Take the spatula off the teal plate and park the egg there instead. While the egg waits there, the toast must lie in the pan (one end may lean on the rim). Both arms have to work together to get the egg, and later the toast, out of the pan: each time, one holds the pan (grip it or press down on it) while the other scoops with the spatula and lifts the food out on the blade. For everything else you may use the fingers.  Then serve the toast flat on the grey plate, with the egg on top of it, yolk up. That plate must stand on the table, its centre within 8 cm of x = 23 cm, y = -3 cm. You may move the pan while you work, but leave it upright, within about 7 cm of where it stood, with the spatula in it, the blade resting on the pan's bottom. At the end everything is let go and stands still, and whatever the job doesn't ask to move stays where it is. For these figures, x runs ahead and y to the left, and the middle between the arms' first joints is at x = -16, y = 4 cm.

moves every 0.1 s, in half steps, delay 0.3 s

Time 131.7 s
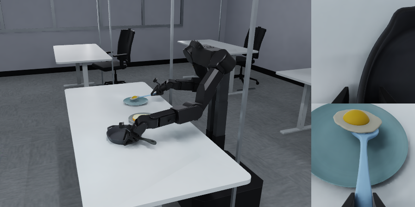C520 R488682802419558507501489599016e600663822 L454695617438578506479476595033e558654638

R481480502501498484490 L491410513494504510500
R478478506501498488490 L494416534494506510500
R480480505500500491490 L496434557494508510500
R483484506503500492490 L501462581495510507500
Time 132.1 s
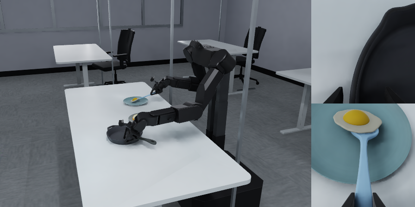C520 R488681802429570507499489599016e593664825 L455688618440580506480477595039e558655639

R482484504501500493490 L504476591495510503500
R485490505502500495490 L504476587493510503540
R488492503502500495490 L500470584492512506540
R491496504 L503476585494512505540
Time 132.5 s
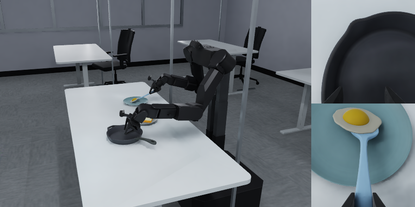C520 R486679802434575507498489599016e587665828 L456682629441580507484480597039e559658643

R491496504 L503482556495506504527
R500498504 L503484556495506504516
R504498505e500488518 L506484564495508503506
R511500504e504486518 L506486586495512503500
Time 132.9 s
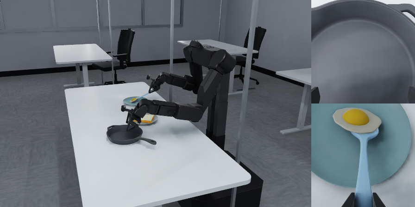C520 R485678802436577507498489599016e584664829 L456680643441580508490483598094e560662649

R507498501 L502486565497508504500
R513498500 L503486558498506505500
R518496500 L507484561495506504500e505508511
R527498500 L510486586495510503500e504508518
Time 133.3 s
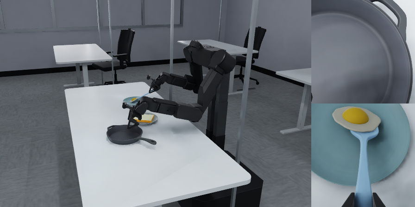C520 R486678802436577507498489599016e585663830 L457680654443582509496486599099e560665654

R516498501 L507486565497512504500
R518498500 L503484558498508505500
R521498503 L506484564495508504500
R530500503e527484509 L507486590495510503500
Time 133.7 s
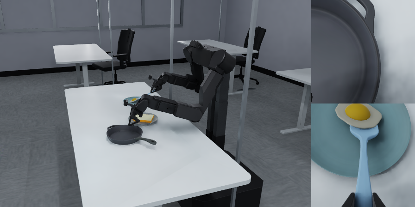C520 R490678801436577507497489599016e588662831 L458681665444582509500490599099e560666657

R518500505e514488511 L505486566499508503500e497500508
R516496501 L505484562500508504500e496498500
R520498499 L506484555493508503500
R526498499 L507482570493510503500
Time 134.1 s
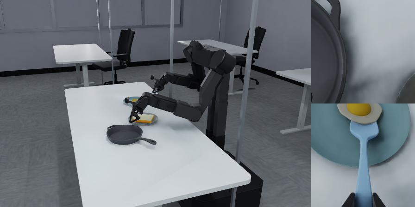C520 R494678802436577507498490599016e592660831 L459681678446583510504491599099e560667661

R518500500 L504480556498508505500
R516498501 L507482565500508504500e492496506
R520496504 L510486566497508504500e488494503
R529500504 L508486581495514503500
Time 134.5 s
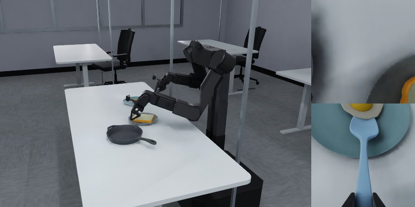C520 R497678801436577506497490599016e596659832 L460681688446584509510496599099e558666663

R529496504 L506482573497510504500
R524492504 L504478573497508504500
R520492504502502504490 L504482564497508504500e479488508
R512494506 L501486544502506504500e480484492
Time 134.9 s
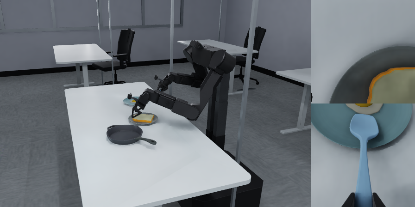C520 R502677801436577506497490599016e600657831 L462682699448585509514498599099e556666665

R510486506503502507490 L500492527497506504500
R505476506504502513490 L495494507
R507476505503502512490 L497502508496500502500
R505486506503502505490 L499504507e487486482
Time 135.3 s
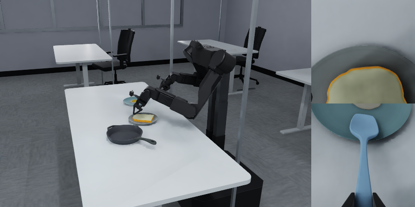C520 R504676800434575506497490599016e605655831 L464682710449585511519499598099e554665668

R502484508503500507490 L498504505e486484476
R501482506504500509490 L495504494
R504484505503502507490e519498489 L494510483
R502486504502502508490e515502486 L498514486
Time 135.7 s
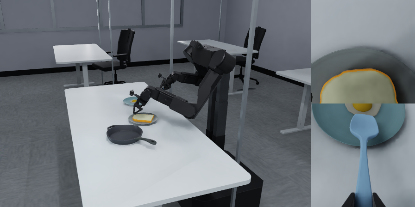C520 R505672800429570506498490599016e608654830 L464683714449585511521500598099e553664668

R501488506501502506490 L498514486e493488477
R501490506503500505490 L499514485e491486471
R501492506 L497510479
R503498505 L495506485
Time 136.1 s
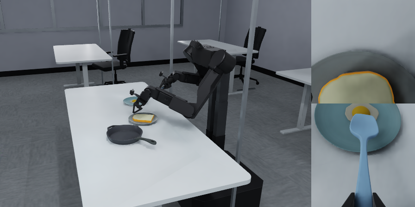C520 R505670801426567507499490599016e610654828 L464683714448584512520498598099e551663666

R500500504 L497506490
L497506490
L497506490
L497508490
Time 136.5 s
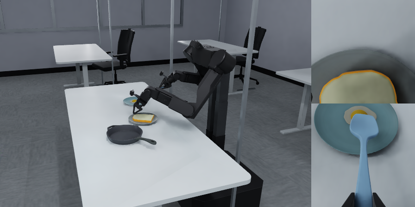C520 R506669801425565507499489599016e611653829 L464683713447584511520500598099e550661664

L499506494
L501504497
hold
hold
L498506501
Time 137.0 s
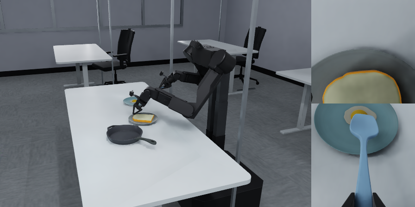C520 R506669801425565507499489599016e611653829 L463684712448585510519501598099e550661663

L497510499
L497516499
L497518499
L500520500502498499500e495492489
L500520500e494492487
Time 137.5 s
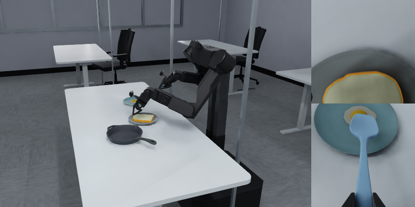C520 R506669801425565507499489599016e611653829 L463685711448585509519501598099e550661663

L497512495
L496508497
L498510501
L500508500
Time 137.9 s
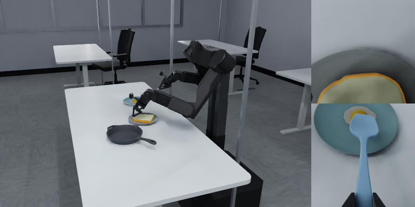C520 R505669801425565507499489599016e611653829 L462688711448585510518500598099e550660662

L502506504
L502502504
L502502504
L502502504
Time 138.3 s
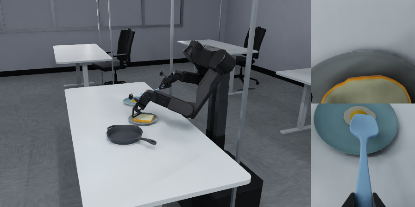C520 R505669801425565507499489599016e611653829 L462689711448585509518500598099e550660662

L502502504
L502502504
hold
L502502504
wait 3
L499508503
L498516505
L499520507
L502522513
L509518514
L517516512
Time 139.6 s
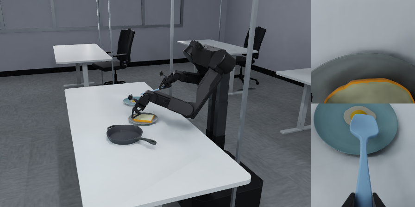C520 R505669801425565507499489599016e611653829 L461691710447584508517501599099e550660662

L524516508e511504490
L528514502e513504485
L523506498
L517496498
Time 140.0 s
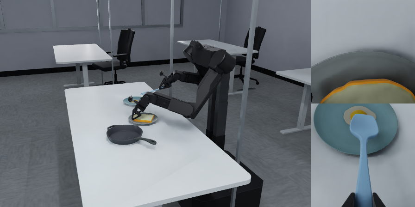C520 R505669801425565507499489599016e611653829 L462694711448585510517499599099e550661662

L517496503
L517496503
L515496504
L515496504
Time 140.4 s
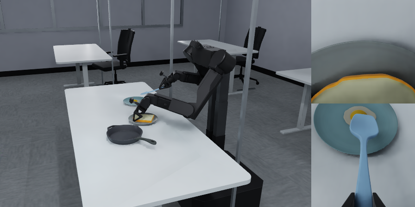C520 R505669801425565507499489599016e611653829 L464696710448585508517501599099e551661661

L515496504
L515496504
L512496506501502502495
L506494508501502502495
L503494507501502502490
L500494504501500502490
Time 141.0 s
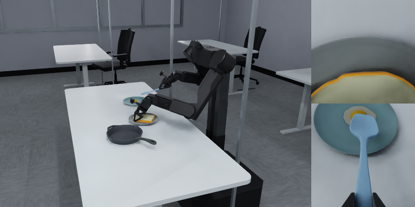C520 R505669801425565507499489599016e611653829 L465696710448585509517500599098e552661660

L499494503501500502490
L497494504501500502490
L498494505501500502495
L497494504500500500495
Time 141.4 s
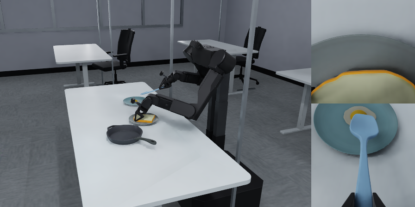C520 R505669801425565507499489599016e611653829 L466696710448585509517500598090e553662660

L497494504501500502495
L495494504501500502505
L495490504
L495486503
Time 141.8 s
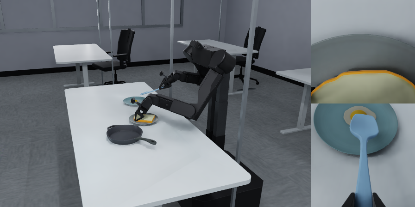C520 R505669801425565507499489599016e611653829 L466696710448585509517500598090e553662660

L492470502
L488456503
L486438502
L481422502501502506500e468470484
L479432501500502509500e471472485
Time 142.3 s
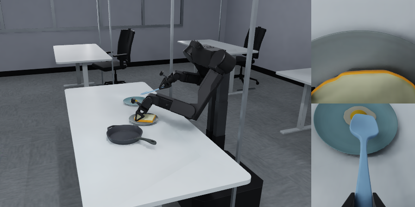C520 R505669801425565507499489599016e611653829 L467695710450586509517500599090e552661660

L483458502499502507500
L492488493
L492492493
L492494493
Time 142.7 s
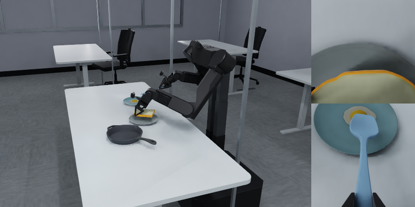C520 R505669801425565507499489599016e611653829 L466686712448585510518500598090e549659659

L495494494
L495496494
L495496494
L496494495
L496496495
L496498497
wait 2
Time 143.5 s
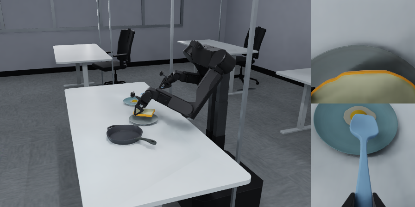C520 R505669801425565507499489599016e611653829 L465685711448585509518500598090e549658658

hold
L497498488502494499500
L493496477501490497500
L486492453501480493500
L480488430503468492500
L480494445502478495500
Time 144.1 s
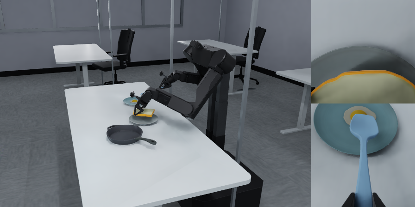C520 R505669801425565507499489599016e611653829 L465685710449585508515500599090e548658658

L484506443501478493500e486480480
L487514431502468486500e483476479
L486514434497476488500
L486524434498474487500
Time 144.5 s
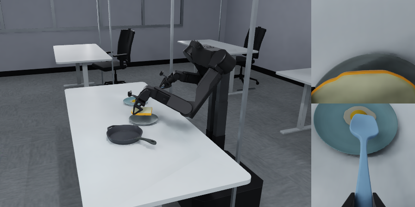C520 R505669801425565507499489599016e611653829 L462680702449586504499494600090e547656656

L491534425500466482500
L490532434499472485500
L487526431498472487500e483476484
L490530423502466486500e482472482
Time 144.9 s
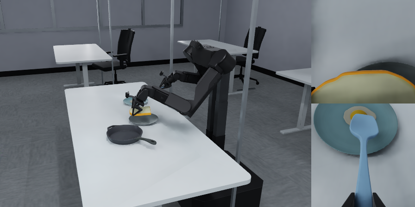C520 R505669801425565507499489599016e611653829 L460680691454589497482494598090e544652653

L490530427496474487500
L494532427499472485500
L495536425503466483500
L494530436502472486500
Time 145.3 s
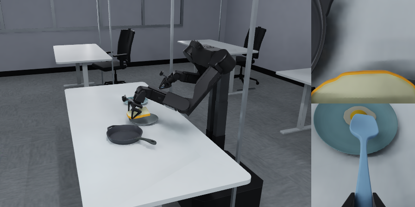C520 R505669801425565507499489599016e611653829 L457679680459590490466494594090e542648651

L495528438502472486500e480472492
L498532430505466482500e476466492
L497526433496474487500
L499528429499472485500
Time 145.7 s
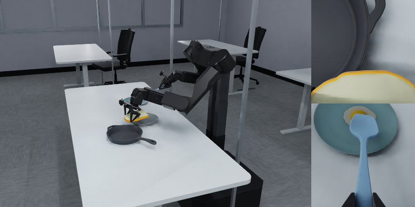C520 R505669801425565507499489599016e611653829 L455681671466593489449492586090e539645649

L504536425505464482500
L503530437502470486500
L500524445502472486500
L501530446506468484500e469460510
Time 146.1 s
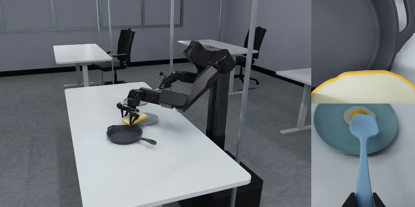C520 R505669801425565507499489599016e611653829 L454683658474595482434496575090e536640648

L503538437507464481500e467456514
L506538433498470483500
L512560470502482486500
L520574495505490487500
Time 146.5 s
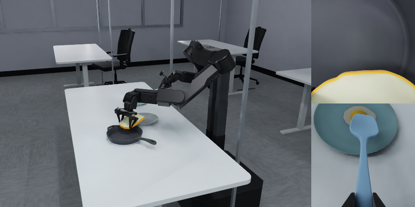C520 R505669801425565507499489599016e611653829 L451683647481596481421497562090e532634649

L521570503504494489500
L524566504504494489500
L523556507504496489500
L524548508504496489500
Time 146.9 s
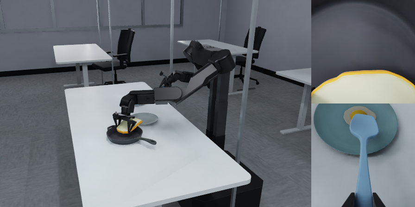C520 R505669801425565507499489599016e611653829 L450689642484596479417498556090e529631651

L521538508505496491500
L521534508505496491500
L521534508502496490500
L520534506502498490500
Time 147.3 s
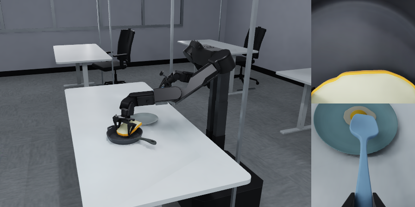C520 R505669801425565507499489599016e611653829 L450691642484596479417498556090e528631653

L521534508504498489514
L516524506504498494511
L511516504501498497508
L506512504
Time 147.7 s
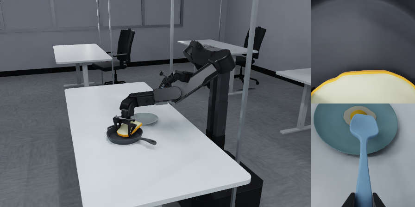C520 R505669801425565507499489599016e611653829 L451693642486597479417500555092e528631653

L504508505
L502504504
L498498496
L493490490
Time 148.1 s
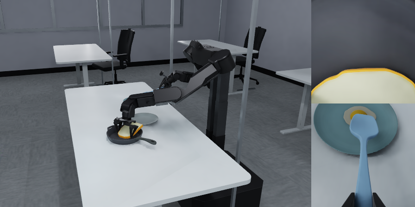C520 R505669801425565507499489599016e611653829 L452695642487597480416501555099e529632654

L490470483
L487450477
L481404474
L481370474494500505500
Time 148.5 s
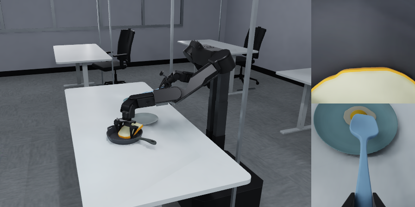C520 R505669801425565507499489599016e611653829 L453696643489598482416501555099e528631653

L471392476491504513500
L461422492491510518500
L471458505495508513500
L478466504496506511500
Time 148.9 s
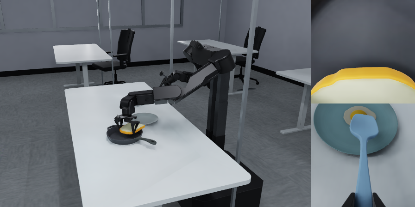C520 R505669801425565507499489599016e611653829 L454684639495598483414505551099e528628650

L480468505498506510500
L480468505497506508500
L486476502497504508500
L493486499
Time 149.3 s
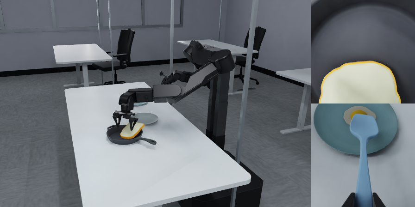C520 R505669801425565507499489599016e611653829 L452682639492598482415503552099e528626649

L495490498
L500496496
L500498496
hold
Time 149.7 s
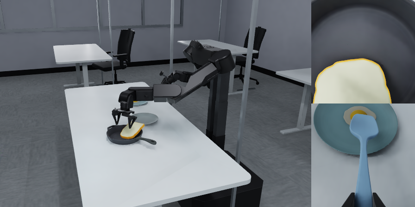C520 R505669801425565507499489599016e611653829 L450679641489598482416500554099e528626648

hold
hold
L498500501500502500500e498500501
L493498503501506502500e501504502
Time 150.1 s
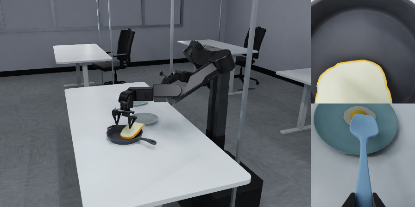C520 R505669801425565507499489599016e611653829 L451679640489598481416501554099e528626648

L487498504503510505500e504510500
L481500511507516510500e509518500
L475498512508520512500e512526501
L477504511509522514500e517534503
L479508512511522515500e520540504
L478504510509524518500e523546507
